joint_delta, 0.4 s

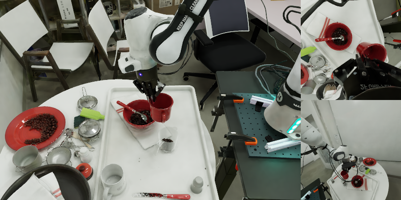R joints -29 23 20 -131 -9 144 -66, 484 -60 230, -14 7 -99, -89 43 16, 7. Camera 461 573 875, 3 -70 -71, -100 -5 0

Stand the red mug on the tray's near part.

R464450497376446579382493
